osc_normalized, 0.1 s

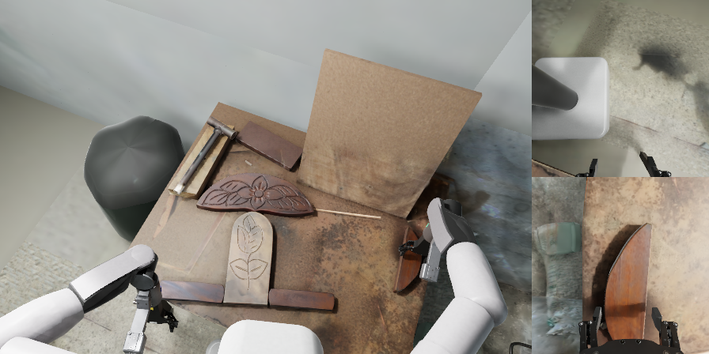R 446 -462 54, -11 4 -99, 29 96 0, 70. L 176 316 112, -37 1 -93, 1 100 0, 70. Camera 27 33 1292, 48 0 -88, 5 -100 2

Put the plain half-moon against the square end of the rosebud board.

[-0.006, 0.002, -0.052, 0.000, 0.000, 0.000, -1.00, 0.000, 0.000, 0.000, 0.000, 0.000, 0.000, -1.00]
